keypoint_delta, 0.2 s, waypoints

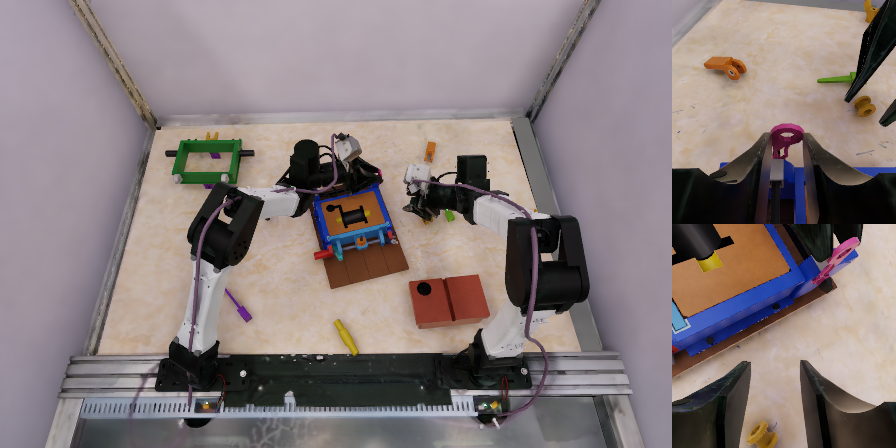R 151 859 554, -79 46 40, 29 -28 91, 36. L 74 831 617, 97 4 25, 25 -1 -97, 23. Camera 945, -3 87 49, 100 3 0

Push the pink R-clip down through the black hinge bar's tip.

R500500500499501496501499504 L501510498494482521506480476
